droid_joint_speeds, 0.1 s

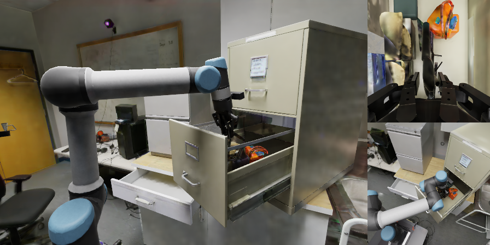R joints -226 -85 85 -101 -86 -18, 506 -309 371, 19 -10 -98, -46 -89 0, 30. Camera -202 -540 591, 82 52 -22, 52 -85 -5

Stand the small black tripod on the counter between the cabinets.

[-0.04, -0.10, -0.38, 0.25, 0.10, -0.01, 1.00]
